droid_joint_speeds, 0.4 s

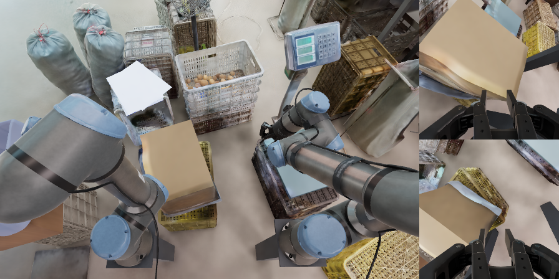R joints -69 -88 -141 -33 108 57, 371 -213 841, 2 33 -94, -57 -77 -29, 32. L joints -33 -92 -130 -84 69 106, 319 387 846, 0 -65 -76, -67 -56 48, 32. Camera -81 3 1733, 47 1 -88, -1 -100 -2

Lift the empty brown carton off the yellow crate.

[0.01, -0.18, -0.03, 0.19, 0.07, 0.10, 0.75, 0.03, -0.12, -0.05, 0.12, 0.03, 0.11, 0.75]
